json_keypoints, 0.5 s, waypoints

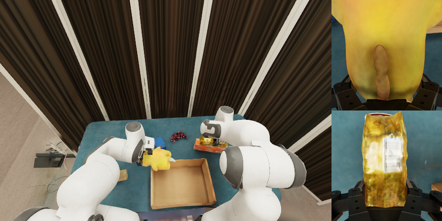R 485 -316 143, -1 -1 -100, -99 15 1, 47. L 339 169 195, -1 1 -100, -100 -1 1, 71. Camera -75 12 1107, 66 1 -75, 0 -100 -1
{"right": {"points": [485.7, -314.7, 263.4, 517.7, -321.2, 143.2, 451.6, -311.3, 143.6]}, "left": {"points": [339.4, 167.5, 315.4, 293.1, 168.7, 195.7, 384.4, 169.5, 195.2]}}

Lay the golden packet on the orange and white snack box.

{"right": {"points": [497.9, -311.1, 241.5, 529.9, -317.7, 121.4, 464.5, -306.6, 121.7]}, "left": {"points": [296.8, 103.3, 318.0, 271.1, 102.8, 197.9, 323.0, 103.6, 198.1]}}
